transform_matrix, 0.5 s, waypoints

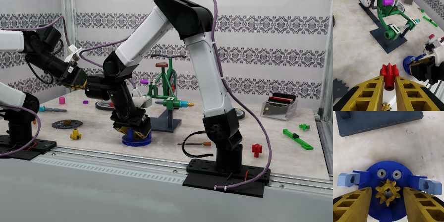R 143 1 27, 50 -9 -86, -17 -98 0, 43. L 180 182 156, 50 -65 -57, -59 -74 33, 13. Camera -865 -412 398, 92 29 -27, 30 -95 1
right matrix: 0.849 -0.173 0.499 0.143 -0.148 -0.985 -0.090 0.001 0.507 0.002 -0.862 0.027; gripper: 0.043
left matrix: 0.638 -0.588 0.497 0.180 -0.173 -0.738 -0.652 0.182 0.750 0.330 -0.573 0.156; gripper: 0.013

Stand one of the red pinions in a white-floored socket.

right matrix: 0.847 -0.183 0.499 0.132 -0.159 -0.983 -0.092 -0.003 0.507 -0.001 -0.862 0.049
left matrix: 0.633 -0.594 0.496 0.178 -0.183 -0.738 -0.650 0.182 0.752 0.321 -0.576 0.156; gripper: 0.000
